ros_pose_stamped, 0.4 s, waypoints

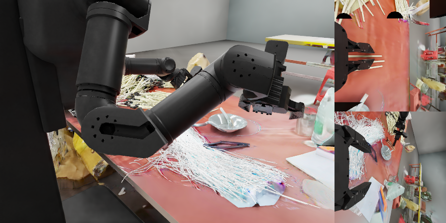R 372 -438 231, 74 34 -58, 41 -91 -3, 108. L 674 72 23, 63 -1 -78, -1 -100 1, 23. Camera -306 -758 528, 60 69 -39, 75 -66 0
right_pose: {position: {x: 0.3725, y: -0.4376, z: 0.2312}, orientation: {x: -0.871, y: -0.179, z: -0.445, w: 0.106}}
right_gripper: {position: 0.1078}
left_pose: {position: {x: 0.6738, y: 0.0717, z: 0.0228}, orientation: {x: 0.942, y: -0.002, z: 0.334, w: 0.004}}
left_gripper: {position: 0.0228}

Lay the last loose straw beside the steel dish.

left_pose: {position: {x: 0.6649, y: 0.0712, z: 0.0539}, orientation: {x: 0.942, y: -0.003, z: 0.334, w: 0.001}}
left_gripper: {position: 0.0735}
